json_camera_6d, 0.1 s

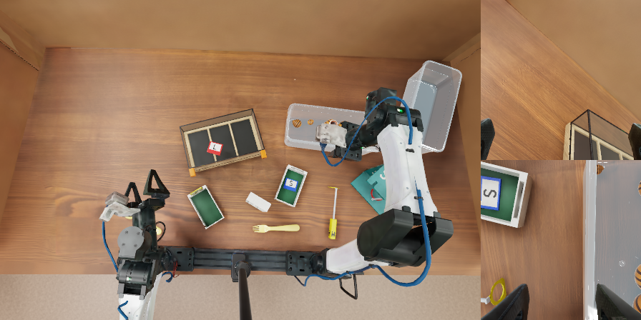R 279 -36 744, -27 18 95, 16 -96 23, 43. L -277 59 688, -22 -90 38, 77 -40 -50, 94. Camera 862, 0 -20 -98
{"right": {"position": [0.279, -0.036, 0.744], "rotation": [-0.950, -0.209, -0.231, 0.155, -0.961, 0.230], "gripper": 0.043}, "left": {"position": [-0.277, 0.059, 0.688], "rotation": [-0.602, -0.180, -0.778, 0.768, -0.397, -0.502], "gripper": 0.094}}

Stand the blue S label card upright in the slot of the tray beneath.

{"right": {"position": [0.254, -0.007, 0.751], "rotation": [-0.965, -0.244, -0.093, 0.218, -0.949, 0.227], "gripper": 0.051}, "left": {"position": [-0.277, 0.059, 0.688], "rotation": [-0.602, -0.179, -0.778, 0.768, -0.396, -0.502], "gripper": 0.094}}
